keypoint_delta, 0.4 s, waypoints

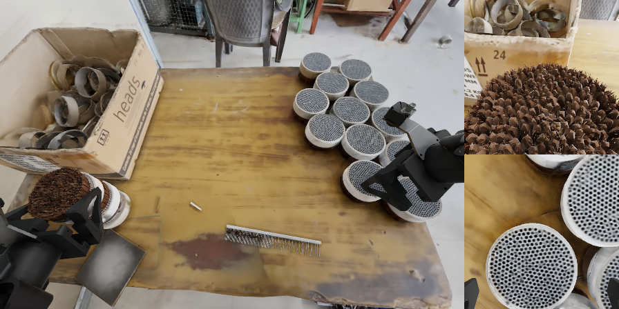R 267 361 144, -19 95 27, 81 0 58, 98. L -288 315 92, -10 38 92, 99 0 10, 76. Camera 443, -5 89 46, 100 6 0

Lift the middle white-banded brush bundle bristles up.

R499541490477486524485488528 L496513501485501497515502501
